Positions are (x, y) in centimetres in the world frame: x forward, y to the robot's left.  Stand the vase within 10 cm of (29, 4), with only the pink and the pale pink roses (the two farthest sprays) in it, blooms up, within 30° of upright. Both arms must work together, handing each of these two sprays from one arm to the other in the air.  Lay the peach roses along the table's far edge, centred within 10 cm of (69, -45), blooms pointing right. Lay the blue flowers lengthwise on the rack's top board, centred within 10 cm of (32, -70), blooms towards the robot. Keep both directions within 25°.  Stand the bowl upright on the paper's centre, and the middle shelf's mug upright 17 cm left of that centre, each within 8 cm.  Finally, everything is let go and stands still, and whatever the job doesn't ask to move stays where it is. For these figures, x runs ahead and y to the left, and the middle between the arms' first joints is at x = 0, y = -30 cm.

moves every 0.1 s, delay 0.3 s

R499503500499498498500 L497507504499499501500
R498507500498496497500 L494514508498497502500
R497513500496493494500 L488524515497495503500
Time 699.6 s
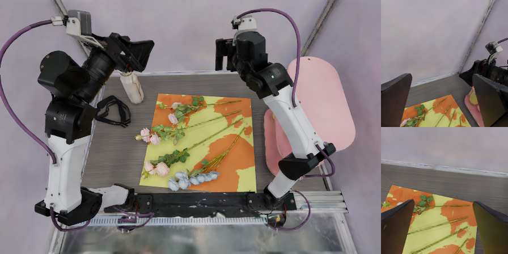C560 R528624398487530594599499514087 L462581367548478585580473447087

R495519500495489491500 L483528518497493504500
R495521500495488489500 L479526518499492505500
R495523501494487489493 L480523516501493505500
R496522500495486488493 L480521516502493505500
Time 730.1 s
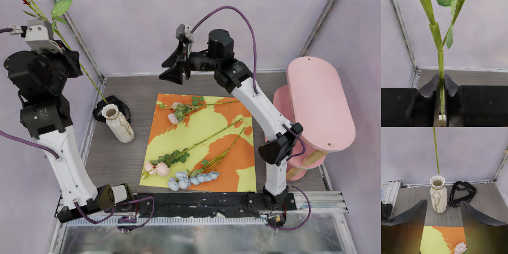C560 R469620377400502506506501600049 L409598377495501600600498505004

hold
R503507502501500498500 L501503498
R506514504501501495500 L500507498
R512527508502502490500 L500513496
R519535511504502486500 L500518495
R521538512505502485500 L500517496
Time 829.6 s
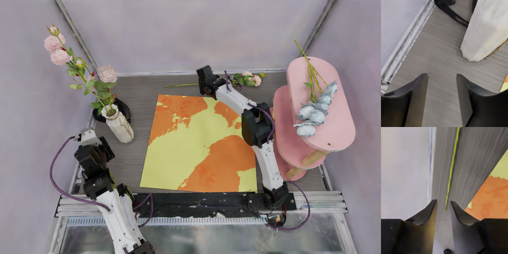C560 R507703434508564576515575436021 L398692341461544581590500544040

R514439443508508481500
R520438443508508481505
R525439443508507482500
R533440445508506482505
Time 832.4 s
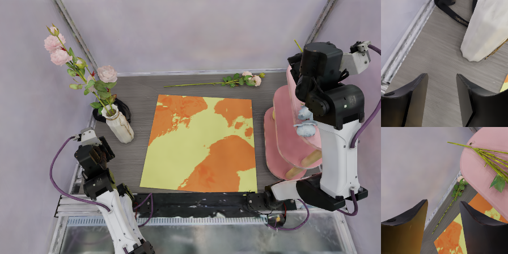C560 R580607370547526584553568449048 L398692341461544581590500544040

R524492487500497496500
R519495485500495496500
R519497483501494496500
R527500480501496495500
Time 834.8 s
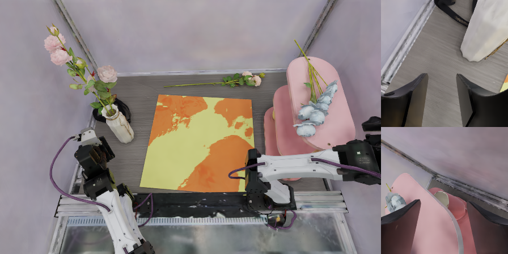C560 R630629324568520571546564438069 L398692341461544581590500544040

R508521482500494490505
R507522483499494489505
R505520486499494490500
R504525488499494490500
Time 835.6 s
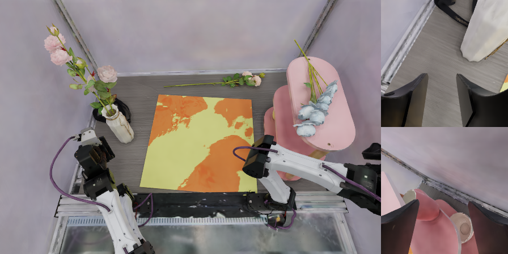C560 R637645311569514571550562439073 L398692341461544581590500544040

R496525507498491492500
R493525513499490493500
R491523519498487492500
R491520519499488493500
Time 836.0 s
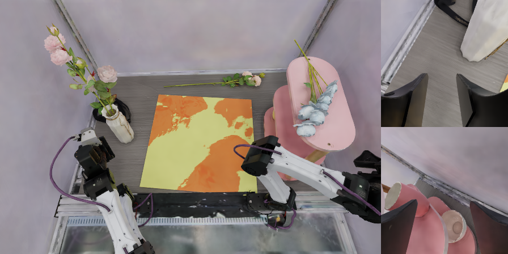C560 R637656309567512573553561441078 L398692341461544581590500544040

R491518520500487495505
R492514519500488494505
R491516521501487496500
R490514520502488497500
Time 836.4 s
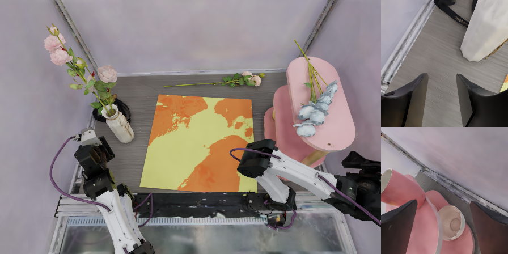C560 R635664314562511578559559445079 L398692341461544581590500544040

R492509516502489497500
R492506513502490497500
R493505512502491498500
R493505511502492499500
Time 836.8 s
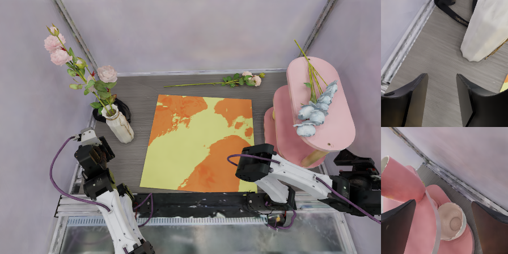C560 R633670319554510583565557451083 L398692341461544581590500544040

R493505509502493500500
R493505509502493500500
R493505509502493500500
R493505510502493500500
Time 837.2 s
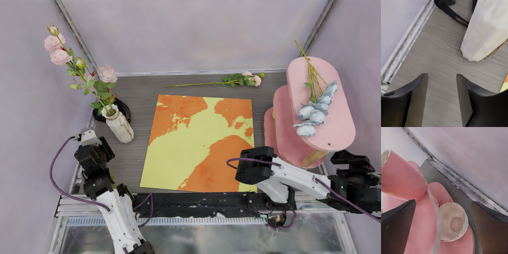C560 R632671322550509586569556455083 L398692341461544581590500544040

R493504507502494500500
R495502505502495500500
R495501503502496501500
R495501503502496501500
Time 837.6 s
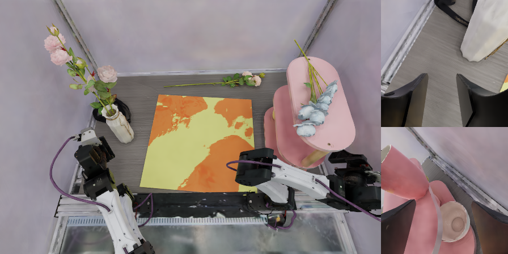C560 R631672324547508588571556457083 L398692341461544581590500544040

R495501503502496501500
R495501503502496501500
R496501503502497501500
R497501502
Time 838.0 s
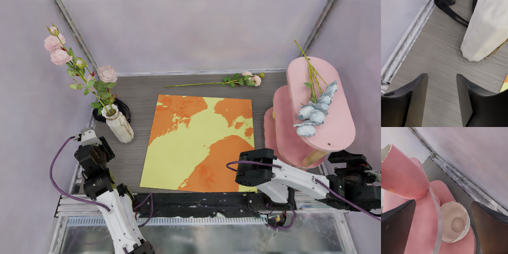C560 R631672324546508588572555458083 L398692341461544581590500544040

R498500501
hold
hold
hold
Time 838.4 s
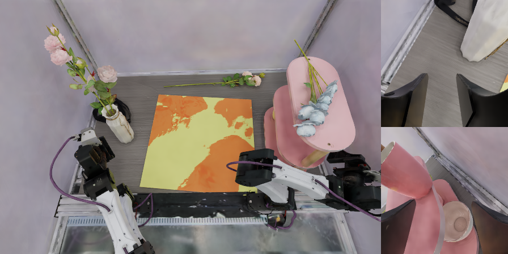C560 R630673324544507590572557461083 L398692341461544581590500544040

hold
R499502504499497498500
R497504507499494497500
R493509516499488495500
R491514522498483492500
R488518527497479489500
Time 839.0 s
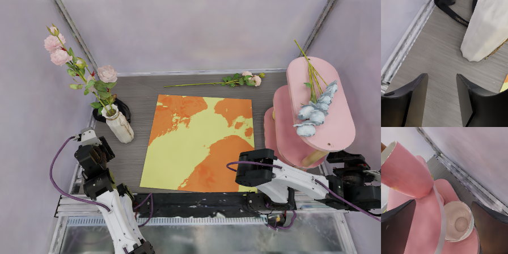C560 R630673325542506591573557462083 L398692341461544581590500544040

R488517528497478486500
R490512527498479483500
R491507525499481482500
R495503519499486484500
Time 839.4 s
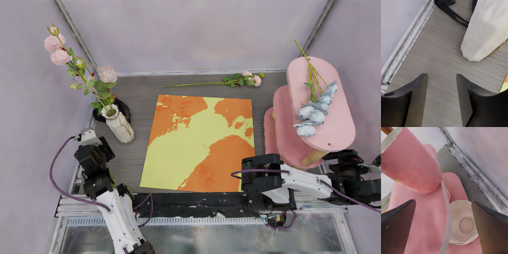C560 R626676332525506597580554476083 L398692341461544581590500544040

R496499515500489485500
R497496512500492487500
R498494511500493489500
R499493510500494490500
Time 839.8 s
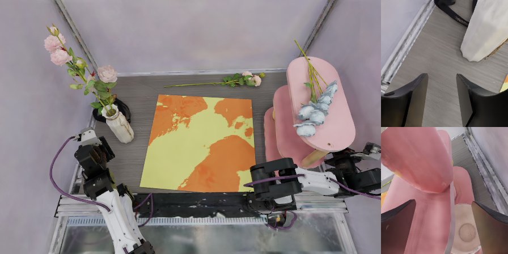C560 R623680340506505600588546492083 L398692341461544581590500544040

R501492509500494491500
R501491509501495492500
R500490509501495493500
R499492507501496494500
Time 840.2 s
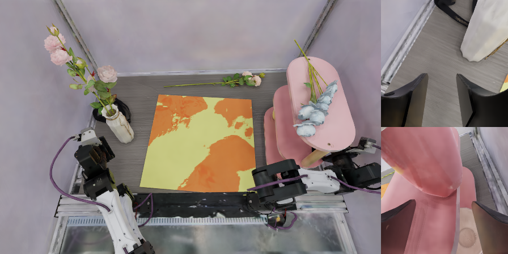C560 R621680344499505600591540499083 L398692341461544581590500544040

R501493504500498496500
R503494502
R504494501
R503495501
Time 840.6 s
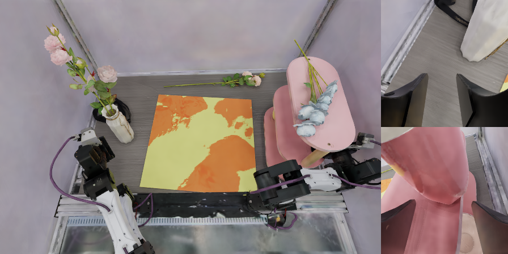C560 R620679346494505600593536504083 L398692341461544581590500544040

R503495501
R503496501
R502498500
hold
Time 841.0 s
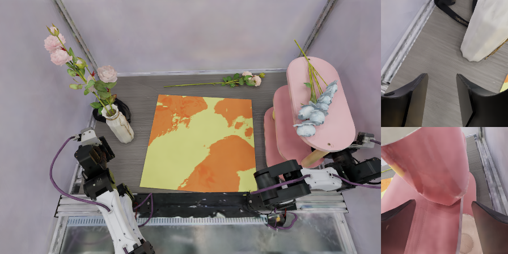C560 R620679346494505600594535504083 L398692341461544581590500544040

hold
hold
hold
hold
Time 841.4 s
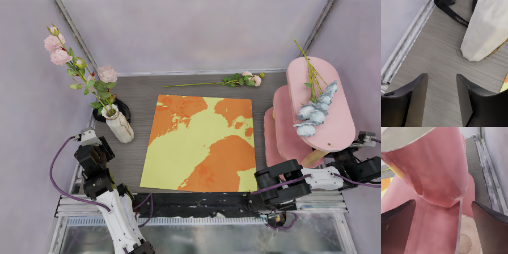C560 R620678346493505600594534505083 L398692341461544581590500544040

R500498503500499499500
R500497505500497499500
R500496509501495498500
R500496511501494498500
R499497510501494497500
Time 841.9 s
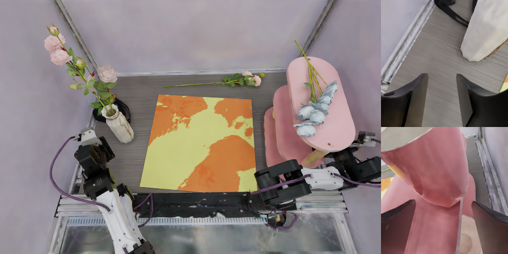C560 R620678347493505600594534505083 L398692341461544581590500544040

R500494509501495495500
R501493508502495493500
R501494508502495492500
R500497508502496492500
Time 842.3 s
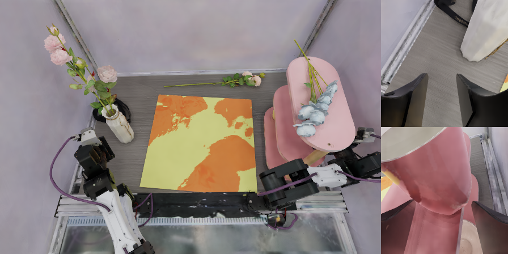C560 R620678350487505599594533510083 L398692341461544581590500544040

R501496507502496492500
R501496505502497493500
R502496503502498494500
R501497502502499495500
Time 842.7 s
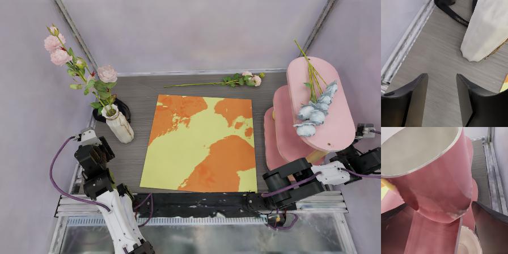C560 R620677352483505598594529515083 L398692341461544581590500544040

R500497501502499496500
R500498501502499496460
R499498501501499497460
R498499500501499497460
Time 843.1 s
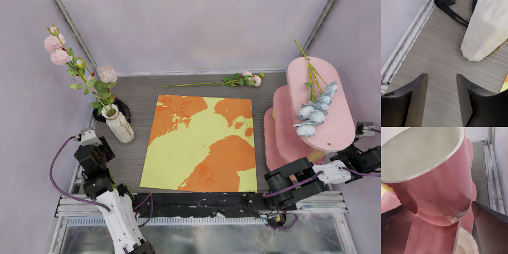C560 R620676353482505598595527516083 L398692341461544581590500544040

R497499500501499498460
R498499500501499498460
R498499500
R498499500
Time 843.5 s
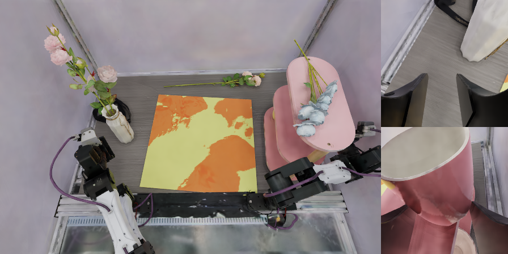C560 R621676353483505598595526516075 L398692341461544581590500544040

R497499500
R498499500
R498499500
R498499500
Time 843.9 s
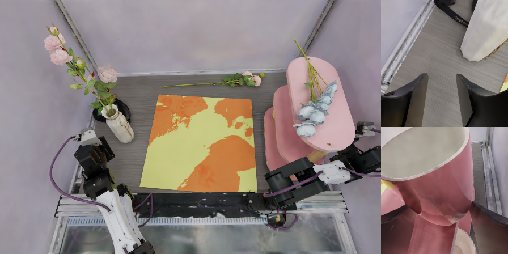C560 R621676353483504598596525516075 L398692341461544581590500544040

R498499500
R498499500
R499498499
R500497499
R503496497500500500490
R505494495500501500490
R506494492500502500490
R507493490500503500490
R507493489500504501490
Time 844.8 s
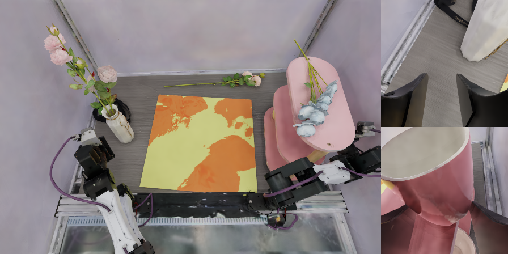C560 R621676353483504598596525516075 L398692341461544581590500544040

R507493489500504501490
R507493490500505502490
R507493490500505503490
R506494492500504504490
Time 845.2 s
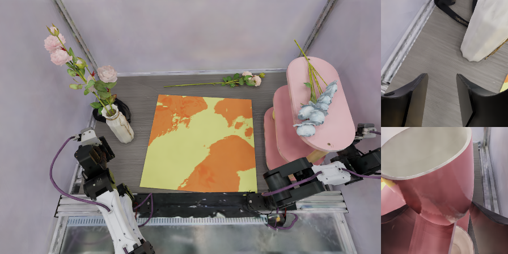C560 R622676351485504599596523514074 L398692341461544581590500544040

R505496494499503504490
R504497496499502505490
R504498496499501505490
R504497497499502505490
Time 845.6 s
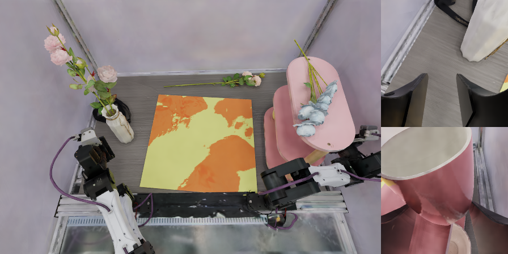C560 R623675349488504599597521511074 L398692341461544581590500544040

R505496497499502504490
R505496497499502504490
R504497498500502503490
R503500499
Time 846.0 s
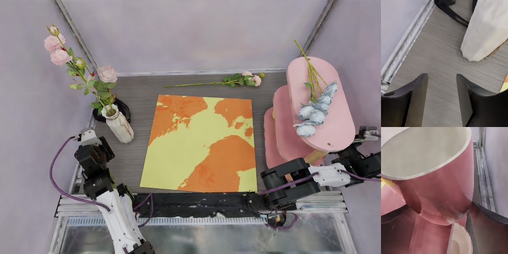C560 R622675349487504599597522511074 L398692341461544581590500544040

R501502500
R500503500
R500504500
R500505500
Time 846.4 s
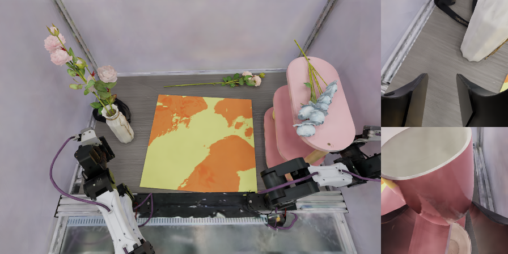C560 R623673348489504599597523510074 L398692341461544581590500544040

R500505500
R499504500
R500502500
hold
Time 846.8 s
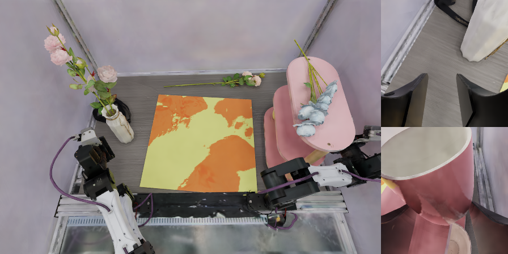C560 R624673348489504599597524510074 L398692341461544581590500544040

hold
hold
R504500491500505499490
R507500482501511498490
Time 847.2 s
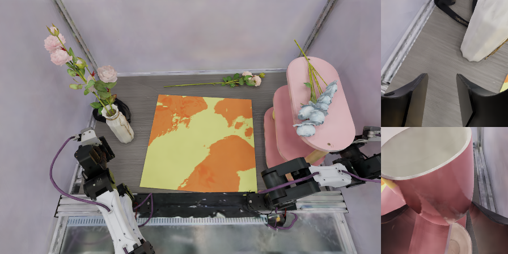C560 R624674348489504599596524510074 L398692341461544581590500544040

R510500476501515497490
R508497476501516496490
R510493479502515495490
R511494479502515496490
R513496478502516497490
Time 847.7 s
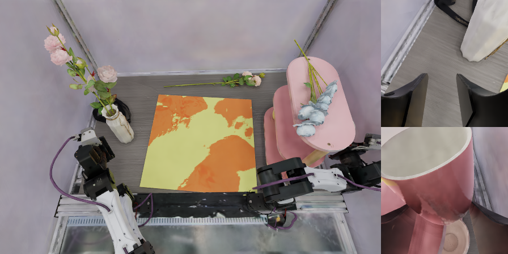C560 R626676343500503600597525499074 L398692341461544581590500544040

R514494478502516497490
R514492477502517496490
R514492476502518496490
R514491474503519496490
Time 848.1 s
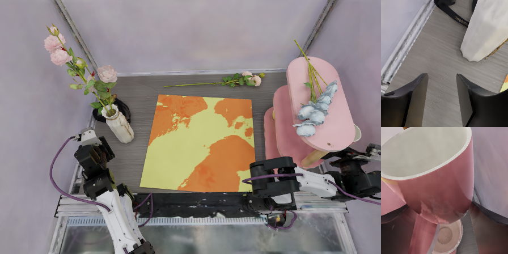C560 R628676336514501599596523486074 L398692341461544581590500544040

R515490472503521496490
R514486471504522495490
R513480470505523495490
R511468470506523493490
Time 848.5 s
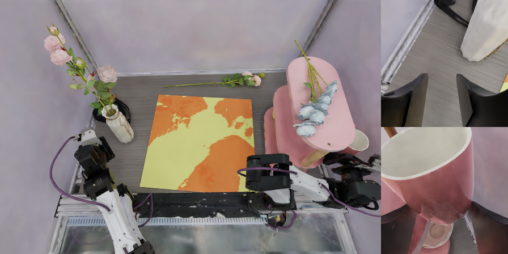C560 R631675328530499595593522471074 L398692341461544581590500544040

R510458470507523493490
R509445474507521492490
R507435477507518492490
R508424483507514492490
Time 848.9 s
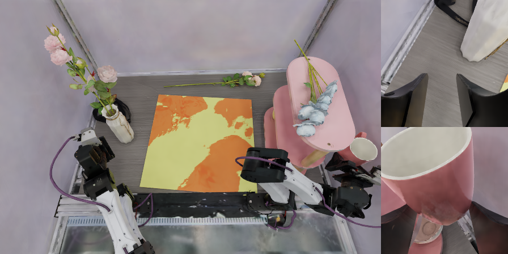C560 R633672319547496588587520455074 L398692341461544581590500544040

R510417486507511492490
R508417494507507495490
R507419500508504497490
R503423508509501500490
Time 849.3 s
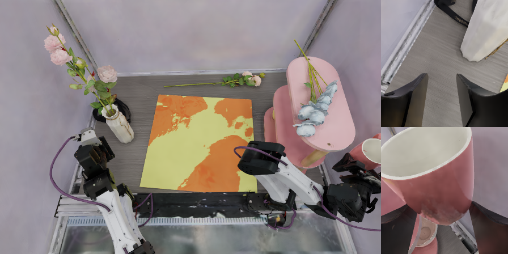C560 R633658313557493582582515444074 L398692341461544581590500544040

R500428515511498504490
R494435524512495506490
R491439529511494507490
R486444534510493507490
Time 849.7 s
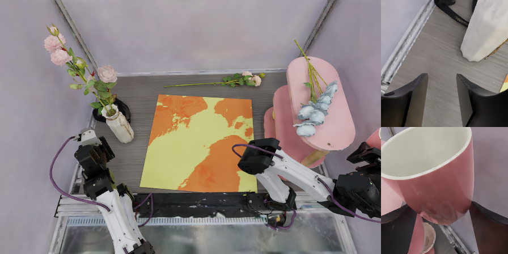C560 R631637314555492583583507445074 L398692341461544581590500544040

R484447536509493507490
R486456533509496507490
R491465528509500507490
R498474525508503509490
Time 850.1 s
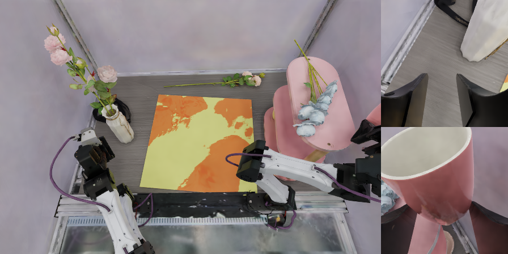C560 R622620326539493592592511461074 L398692341461544581590500544040

R510484514507507509490
R509486515504507508490
R504487517503507506490
R495481524502504504490
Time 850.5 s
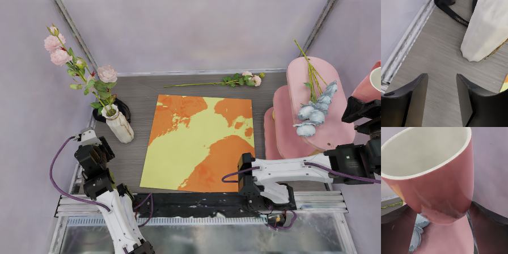C560 R610608337522491597597514479074 L398692341461544581590500544040

R495484519501504501490
R493486517500506500490
R492490518499506499490
R487489524498504499490
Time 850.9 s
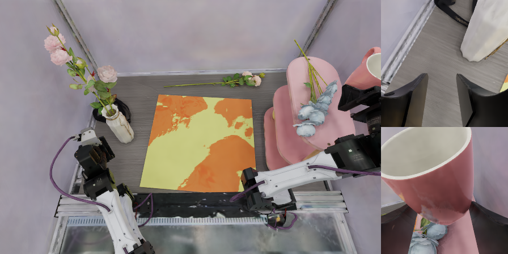C560 R605605344515491598597521488074 L398692341461544581590500544040

R492490517498504498490
R493492514499507497490
R491493514499507496490
R481492519499504496490
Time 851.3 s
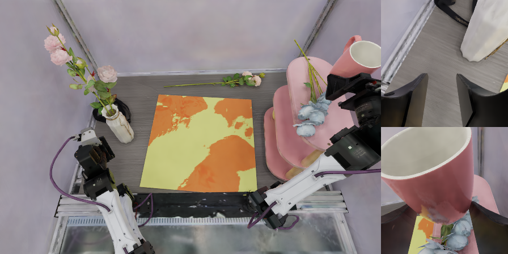C560 R596602352505493600597524497074 L398692341461544581590500544040

R485488513501504494490
R489488510502507494490
R488489509503508494490
R479488513503505494490
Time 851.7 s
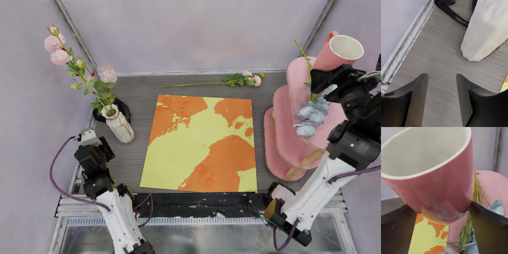C560 R586604358496498600596526504074 L398692341461544581590500544040

R484485509505505493490
R489485508506507494490
R489486507507508494490
R481488510506506495490
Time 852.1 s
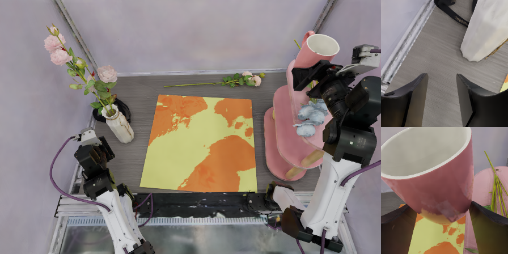C560 R575607363489503599596526510074 L398692341461544581590500544040

R484487506507505496490
R487491509507506496490
R487495510507508497490
R480496511508506498490
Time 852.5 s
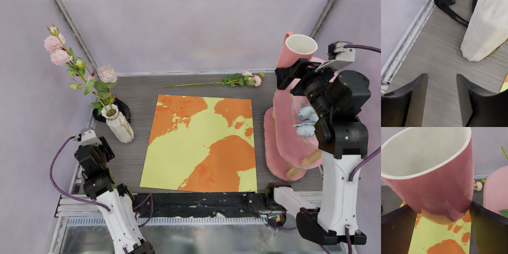C560 R565610366484507598596524514074 L398692341461544581590500544040

R483488509510505499490
R486486509511506500490
R486486509512507501490
R479489508512506502490
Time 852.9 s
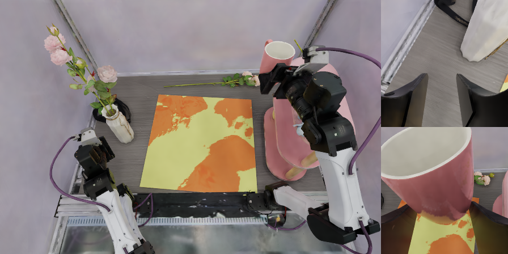C560 R555617367480513597596521517074 L398692341461544581590500544040

R482487506511505502490
R484487506511506503490
R485488507511507504490
R479493506511506505490
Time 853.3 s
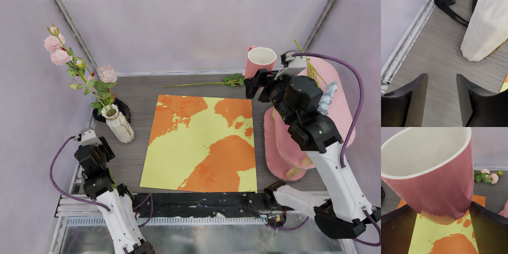C560 R545624368477515596596519520074 L398692341461544581590500544040

R483490505510505505490
R483492506510505506490
R482492506510506507490
R477496504510505508490
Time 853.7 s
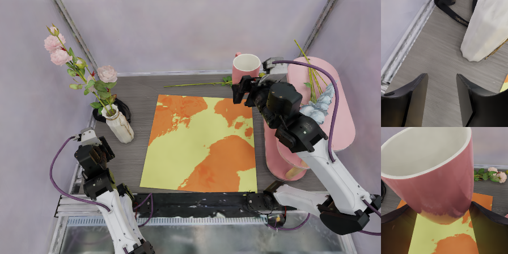C560 R536630368475516595596516523074 L398692341461544581590500544040

R481491503509505508490
R481493505509505508490
R482493505509506509490
R477498504509505510490
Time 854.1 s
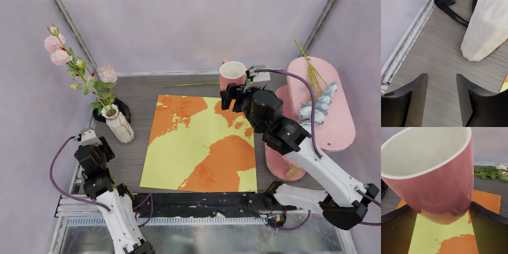C560 R527637368472516595596514526074 L398692341461544581590500544040

R481495503508505509490
R481497505508505509490
R481496505508505510490
R477500505508504511490
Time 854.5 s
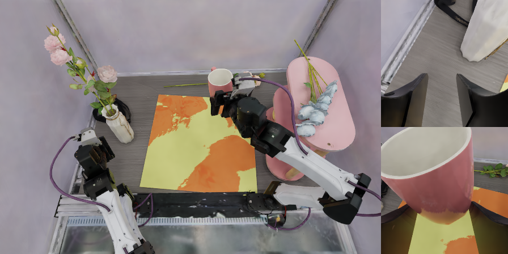C560 R519645368470517594595514528074 L398692341461544581590500544040

R482496504508504510490
R481498504507504510490
R481498504508504511490
R476501504508504511490
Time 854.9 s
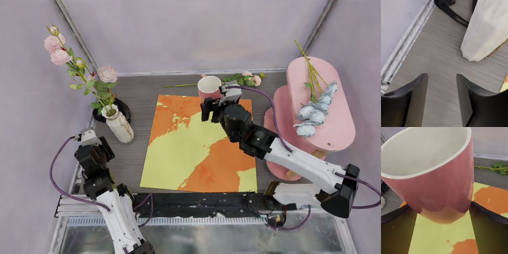C560 R511653367467517593594513531074 L398692341461544581590500544040

R481497504507504510490
R481499505507504510490
R481498505507504511490
R477502505508503512490
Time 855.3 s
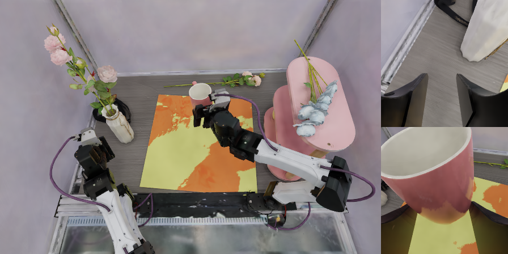C560 R503662367464517592593513534074 L398692341461544581590500544040

R481498504507503511490
R481500504507503511490
R480499504507503512490
R475502504507502512490
